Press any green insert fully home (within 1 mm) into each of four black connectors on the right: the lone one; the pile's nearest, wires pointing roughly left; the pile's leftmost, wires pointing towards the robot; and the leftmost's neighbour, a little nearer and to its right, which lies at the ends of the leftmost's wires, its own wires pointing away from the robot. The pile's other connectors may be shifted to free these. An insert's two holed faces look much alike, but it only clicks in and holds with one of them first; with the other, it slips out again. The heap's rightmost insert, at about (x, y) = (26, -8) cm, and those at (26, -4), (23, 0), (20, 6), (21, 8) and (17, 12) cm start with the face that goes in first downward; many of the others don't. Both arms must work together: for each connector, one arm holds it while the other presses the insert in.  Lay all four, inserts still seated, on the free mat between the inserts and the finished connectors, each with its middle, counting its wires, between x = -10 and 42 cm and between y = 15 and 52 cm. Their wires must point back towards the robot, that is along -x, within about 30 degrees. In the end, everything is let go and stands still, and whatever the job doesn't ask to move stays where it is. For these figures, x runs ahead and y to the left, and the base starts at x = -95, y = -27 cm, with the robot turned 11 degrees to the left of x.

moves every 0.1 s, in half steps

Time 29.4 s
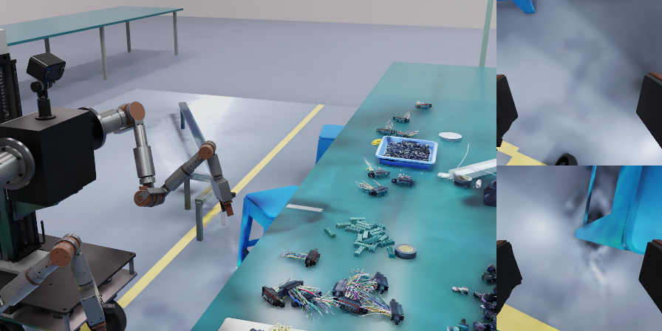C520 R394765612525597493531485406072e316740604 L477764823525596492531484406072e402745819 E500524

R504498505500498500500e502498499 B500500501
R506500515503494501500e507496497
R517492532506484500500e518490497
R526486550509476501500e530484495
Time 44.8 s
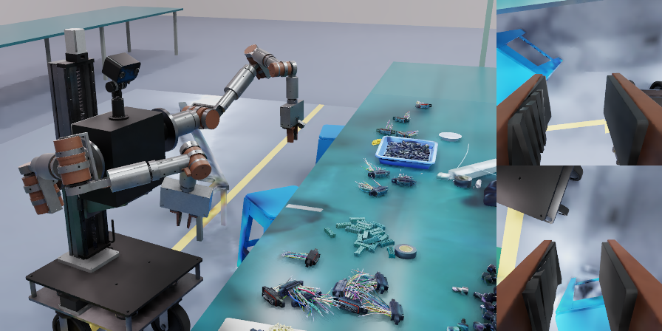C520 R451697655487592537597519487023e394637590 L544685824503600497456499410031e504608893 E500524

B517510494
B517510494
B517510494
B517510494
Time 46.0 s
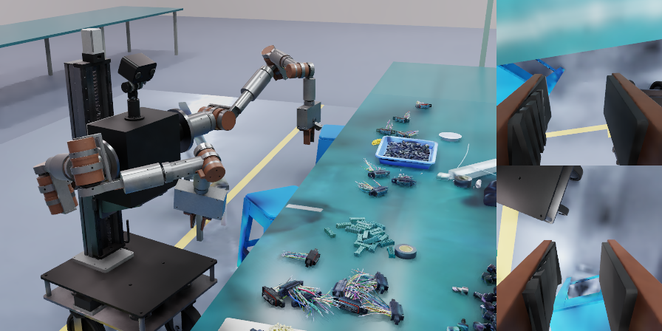C520 R461697651488592538597519484023e402637588 L559685817503600497453499412031e522608888 E500524

B517511494
B517511494
B517510495
B516510495
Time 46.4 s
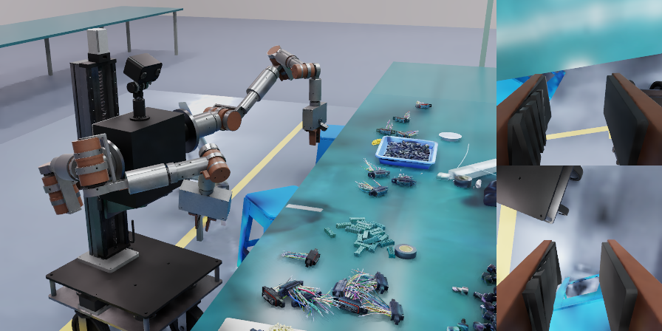C520 R465697650489592538597519483023e406637587 L565685815503600497452499412031e529608885 E500524

B516510494
B516510494
B517510494
B517510494
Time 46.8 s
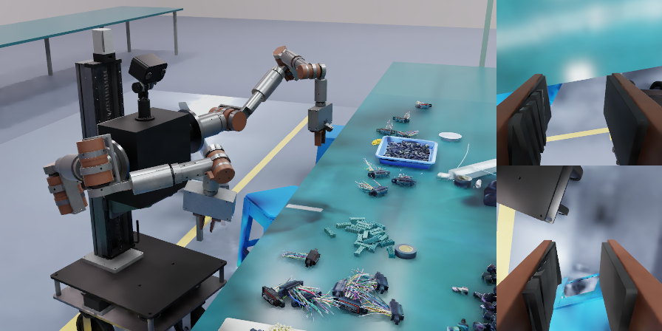C520 R469697649489592538597519482023e409637587 L571685813503600497451499413031e535608884 E500524

B517511494
B517511494
B517511494
B517510494
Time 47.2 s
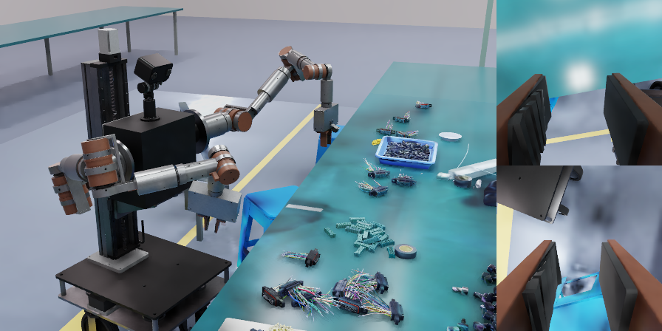C520 R472697647489592538596519481023e411637586 L575685810503600497450499413031e540608882 E500524

B517510494
B516510494
B516510494
B516511494
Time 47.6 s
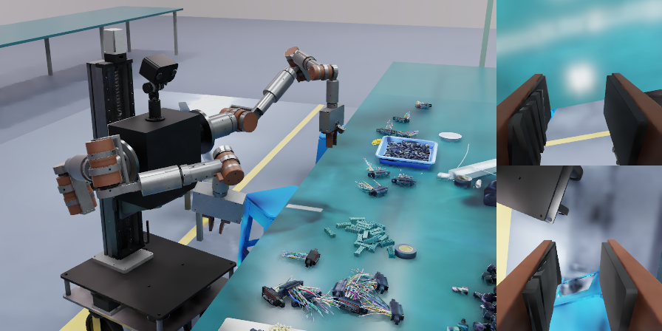C520 R475697646490592538596519480023e414637585 L581685808503600497449499414031e546608879 E500524

B517511494
B517511494
B517510494
B517510494
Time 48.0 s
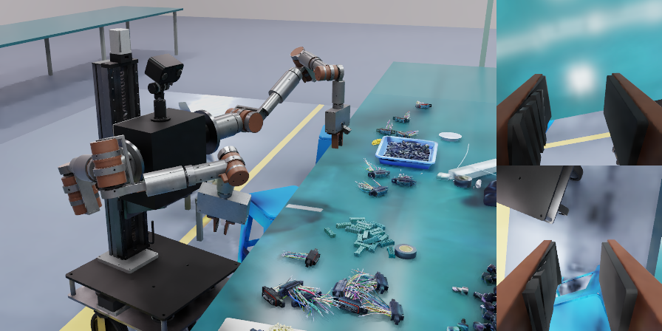C520 R479697645490592538596519479023e417637585 L586685805503600497448499414031e552608877 E500524

B517510494
B517510494
B517511494
B516511494
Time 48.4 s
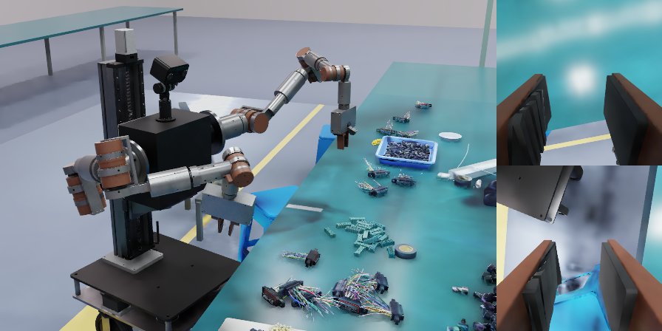C520 R482697643491592538596519478023e420637584 L591685803502600497447499415031e558608875 E500524

B516511494
B516510494
B517510494
B517510494
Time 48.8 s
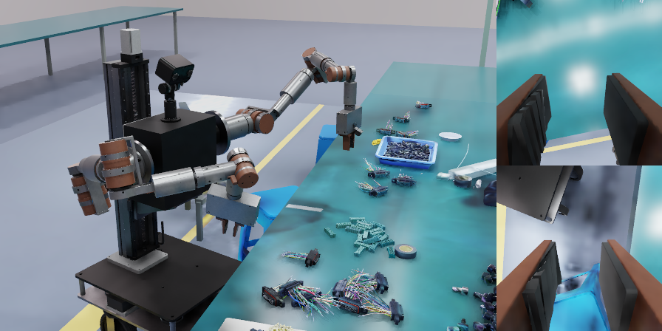C520 R486697641491592539595519477023e423637583 L597685800502600497446499416031e565608872 E500524

B517510494
B517510494
B516510495
B516511494
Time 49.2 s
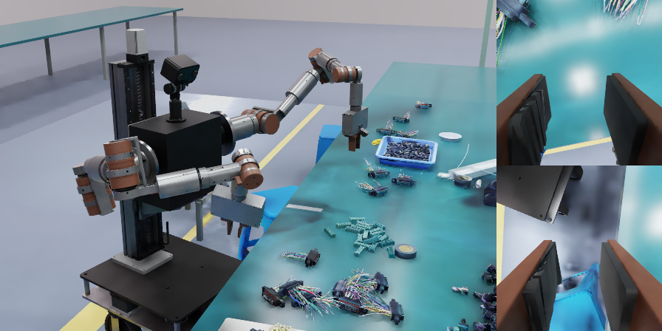C520 R490697640492592539595519476023e426637582 L602685797502600497445499416031e571608870 E500524

B516511494
B517511494
B517510494
B517510494
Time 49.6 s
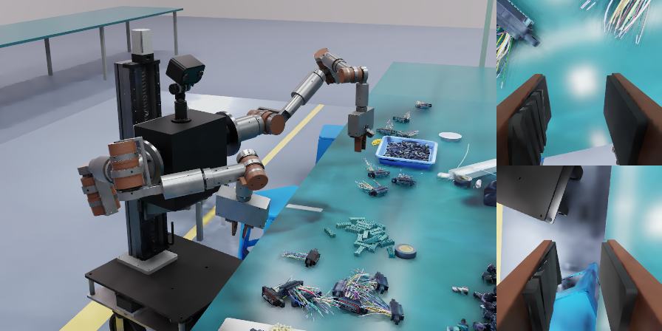C520 R493697638492592539595519475023e428637581 L607685794502600497445499417031e577608868 E500524

B517510494
B517510494
B516511494
B516511494
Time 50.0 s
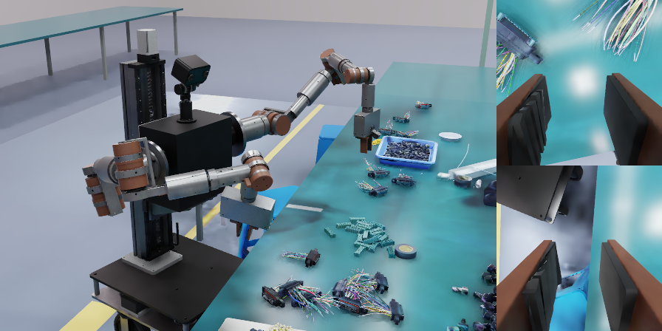C520 R497697637492592539595519474023e431637580 L612685791502600497444499417031e583608865 E500524

B516511494
B517510494
B517510494
B517510495
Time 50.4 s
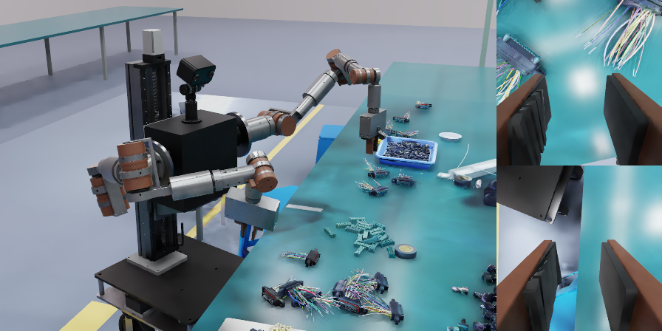C520 R500697635493592539594519473023e434637580 L617685788502600497443499418031e589608862 E500524

B517510494
B516511494
B516511494
B516511494
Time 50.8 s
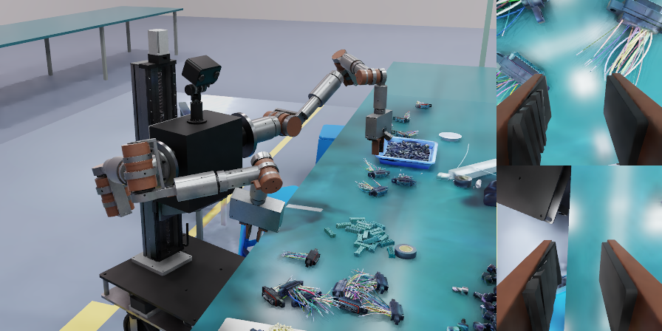C520 R503697634493592539594519472023e437637579 L623685785502600497442499419031e595608860 E500524

B517510494
B517510494
B517510494
B517510494
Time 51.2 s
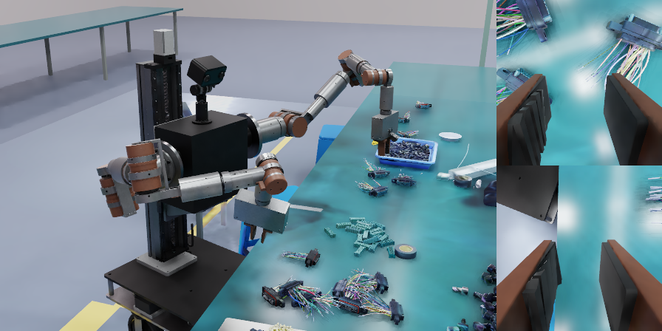C520 R506697632494592539594519471023e439637578 L627685783502600497441499419031e600608857 E500524

B516510494
B516511495
B516511494
B516511494
